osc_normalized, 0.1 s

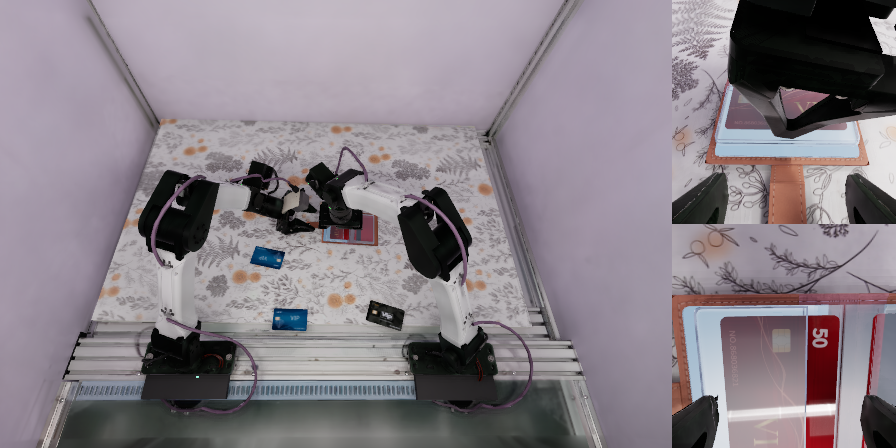R 358 -45 27, 22 -7 -97, -6 -100 6, 69. L 364 39 37, -4 -89 -45, -100 4 1, 58. Camera -110 4 850, 49 -4 -87, 0 -100 4

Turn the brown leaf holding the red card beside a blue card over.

[-0.002, 0.000, -0.001, -0.001, 0.004, -0.001, -0.51, 0.000, 0.000, 0.000, 0.000, 0.000, 0.000, -0.24]
